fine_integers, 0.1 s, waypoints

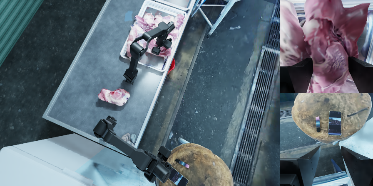R 412 -267 228, 55 -11 -83, -19 -98 0, 46. L 113 499 77, 0 -1 -100, -5 -100 1, 56. Camera 197 -86 1082, -8 18 -98, 92 39 0
41187,-26680,22790,29356,-2879,8981,4579,11295,49879,7667,31302,-758,-62,5564

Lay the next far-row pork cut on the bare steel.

41233,-26701,22749,29388,-2857,8944,4638,11226,49490,10175,31158,-838,-70,1486
